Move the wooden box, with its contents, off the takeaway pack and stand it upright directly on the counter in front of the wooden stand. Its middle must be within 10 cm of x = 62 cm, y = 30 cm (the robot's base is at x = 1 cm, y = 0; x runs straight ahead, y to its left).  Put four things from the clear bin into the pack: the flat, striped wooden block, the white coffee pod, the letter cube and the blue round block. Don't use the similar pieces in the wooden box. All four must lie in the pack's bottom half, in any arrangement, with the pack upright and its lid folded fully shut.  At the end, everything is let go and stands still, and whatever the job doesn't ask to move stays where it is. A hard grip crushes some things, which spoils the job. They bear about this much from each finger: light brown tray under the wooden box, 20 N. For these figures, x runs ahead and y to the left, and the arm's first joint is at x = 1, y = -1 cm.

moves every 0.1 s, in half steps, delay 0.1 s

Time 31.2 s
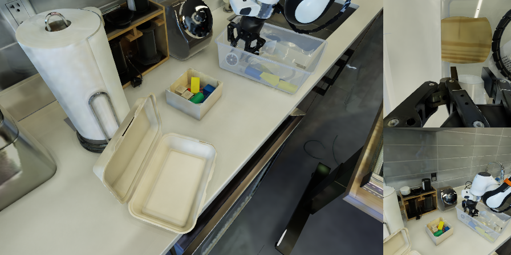C553 R540632431482598512583522449036e635497389

R520312489
R517312470496500499490
R510320453496504499490
R487378404494516498490
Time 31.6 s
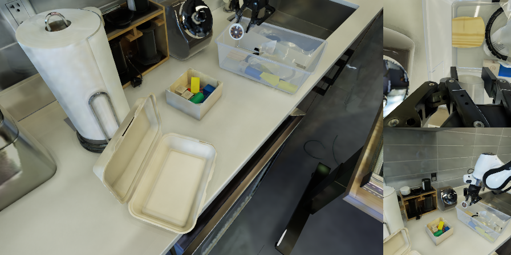C553 R541605430482598512582521446036e645487376

R463434366492528498490
R443488335488540499490
R432522321485546500490
R429536325488550499490
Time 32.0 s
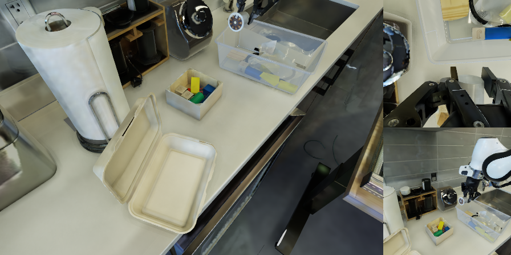C553 R536593411486598513573519434036e647483364

R425540332488552499490
R420540334486552498490
R411538336484554499490
R405536336484554499490
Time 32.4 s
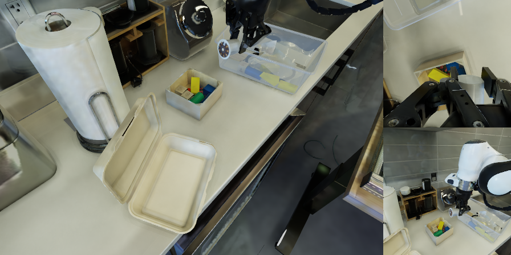C553 R529598384490599513553517417036e642484362

R401536333484554499490
R401538333484554497490
R401540333482554497490
R401542335483554495490
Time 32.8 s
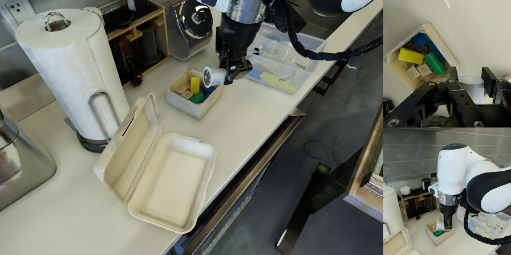C553 R519601358493599511528513405036e632489363

R399544334483556495490
R399546334485554495490
R397548332485554495490
R399550333485552494490
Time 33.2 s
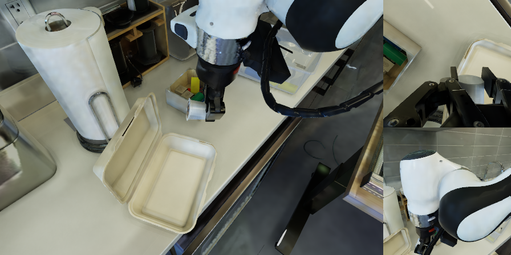C553 R508605332496600507501507400036e618497360

R399550333485552494490
R398568351487544494490
R399586368489538495490
R410594409492524493490
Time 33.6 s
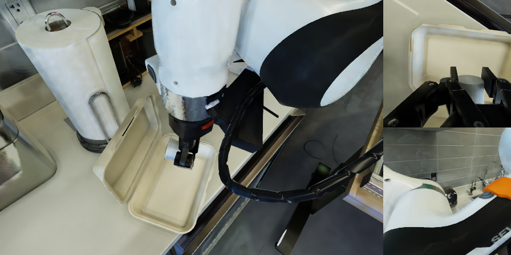C553 R498610307497600503477503403036e606509351

R423596444493516494490
R440574476493508496490
R456548495495506496490
R470526504495504496490
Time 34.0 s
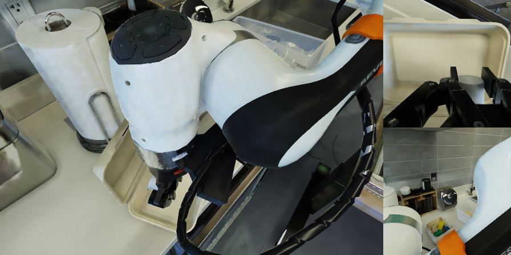C553 R490621297499600502470502405036e597523344

R480514504
R485512502
R489516501
R490518499
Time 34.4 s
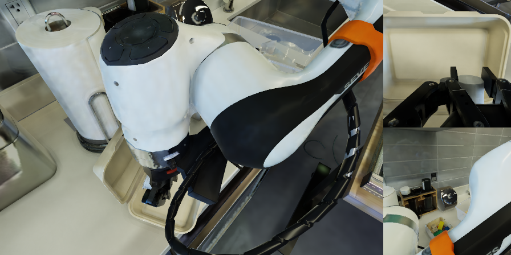C553 R488621298499600502468501405036e595526343

R492514498
R495508496
hold
R501494496
